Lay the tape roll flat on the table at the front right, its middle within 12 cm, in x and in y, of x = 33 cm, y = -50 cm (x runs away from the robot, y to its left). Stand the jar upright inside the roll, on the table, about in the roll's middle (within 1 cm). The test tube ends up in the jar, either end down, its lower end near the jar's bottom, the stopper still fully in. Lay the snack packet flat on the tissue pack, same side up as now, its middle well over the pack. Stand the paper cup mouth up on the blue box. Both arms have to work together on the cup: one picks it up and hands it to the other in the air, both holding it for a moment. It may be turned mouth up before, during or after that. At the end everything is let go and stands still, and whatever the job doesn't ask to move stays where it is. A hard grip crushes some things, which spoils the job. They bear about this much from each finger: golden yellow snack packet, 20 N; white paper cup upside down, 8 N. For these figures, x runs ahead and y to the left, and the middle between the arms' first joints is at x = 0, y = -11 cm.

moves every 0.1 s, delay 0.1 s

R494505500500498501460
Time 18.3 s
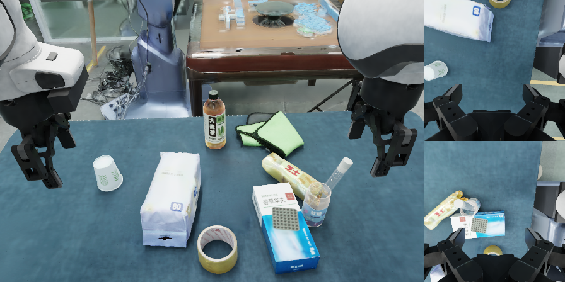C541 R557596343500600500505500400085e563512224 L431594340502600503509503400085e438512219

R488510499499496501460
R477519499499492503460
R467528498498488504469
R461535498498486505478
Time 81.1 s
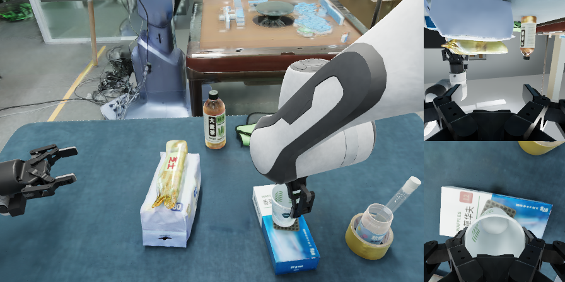C541 R533645357500600499529499404071e558505274 L415626375596500529471500596085e404532308

R500499499500500499513
hold
hold
hold
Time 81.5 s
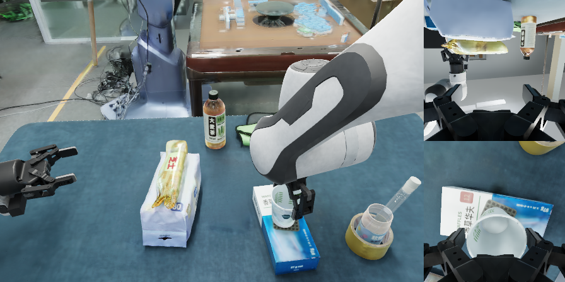C541 R533645357500600499529499404085e558505274 L415626375596500529471500596085e404532308

hold
hold
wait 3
R501491499
R501482499
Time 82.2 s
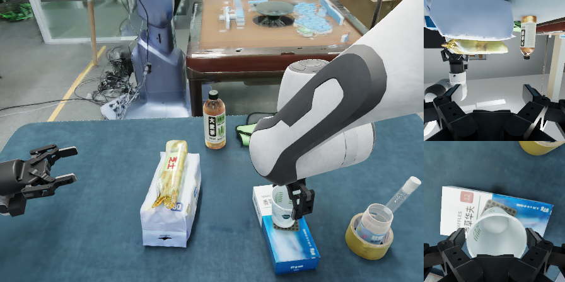C541 R533645357500600499529499404085e558505274 L415626375596500529471500596085e404531308

R500467500
R500454501
R499447502
R499445502
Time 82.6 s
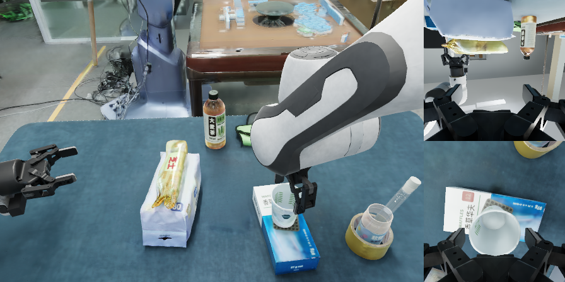C541 R533638357501600499529498404085e560504268 L415626375596500529471500596085e404531308

R500451501
R500457500
R500472500
R499484500
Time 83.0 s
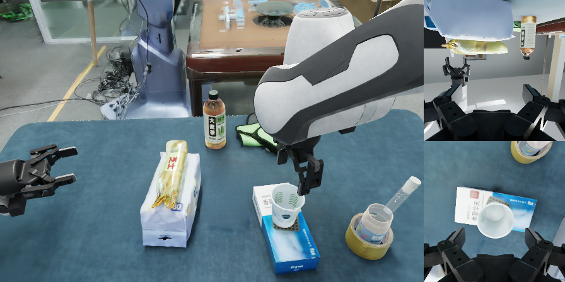C541 R533624357500600500529499404085e564504258 L415626375596500529471500596085e404531308

R499494500
R499498501
hold
hold
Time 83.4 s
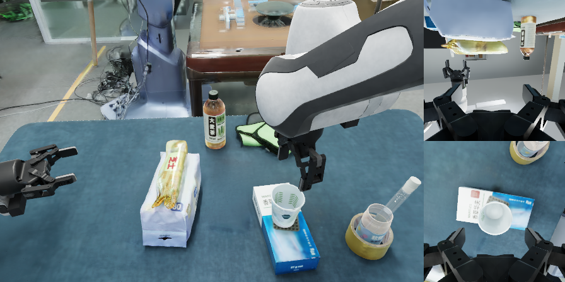C541 R533621357500600500528500404085e565504256 L415626375596500529471500596085e404531308

R499499502
R499499502
R499500502
R499501502
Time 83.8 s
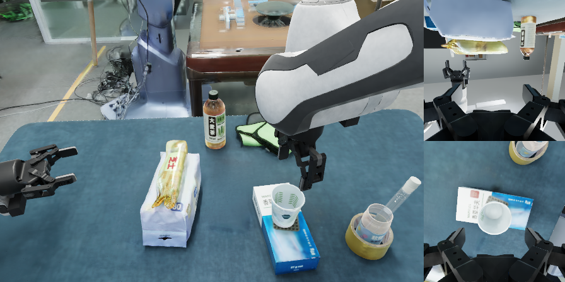C541 R533621357501600499528499404085e565504256 L415626375596500529471500596085e404531308

R499502502
R499502501
R499502501
hold
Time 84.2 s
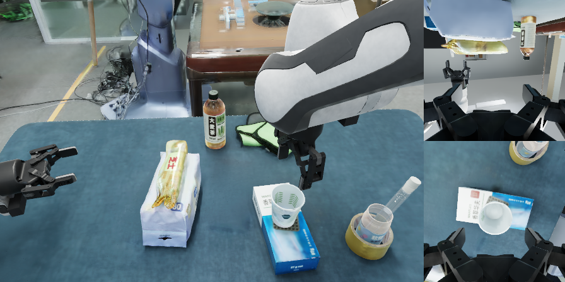C541 R533621357501600499528499404085e565504257 L415626375596500529471500596085e404531308

hold
hold
hold
hold
